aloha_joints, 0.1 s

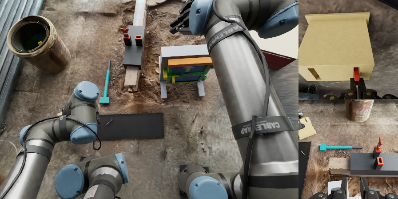R joints -80 -98 -88 -76 133 -77, 559 -95 370, 0 71 -71, 100 1 0, 22. L joints -73 -68 -145 -69 132 72, 202 359 131, -35 57 -74, -85 -52 0, 7. Camera 159 -57 831, 27 6 -96, 8 -100 -4
[-1.269, -1.187, -2.534, -1.196, 2.303, 1.249, 0.08, -1.393, -1.712, -1.538, -1.319, 2.319, -1.342, 0.25]

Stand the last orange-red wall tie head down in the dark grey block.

[-1.269, -1.173, -2.521, -1.225, 2.304, 1.248, 0.00, -1.393, -1.712, -1.538, -1.319, 2.319, -1.342, 0.25]
